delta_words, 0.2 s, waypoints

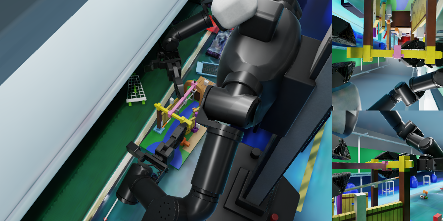R 65 1081 804, 22 0 -98, 0 100 0, 20. L 73 1076 653, 56 -1 83, 0 -100 -1, 27. Camera 1265, 0 83 56, 100 0 0

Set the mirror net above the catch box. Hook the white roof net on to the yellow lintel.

R left 2 away 6 tipaway 0 open 1 L left 4 down 2 near 6 tipaway 0 open 1
